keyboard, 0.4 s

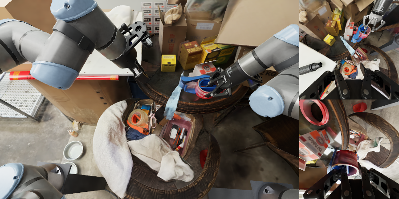R 235 526 347, -51 86 0, -2 -1 -100, 38. L -37 411 355, 38 90 20, 46 1 -89, 65. Camera 739, -3 86 51, 100 3 0

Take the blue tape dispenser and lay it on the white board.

R> a6 r1 w1 q3 x38 L> d64 f29 w14 e9 x1
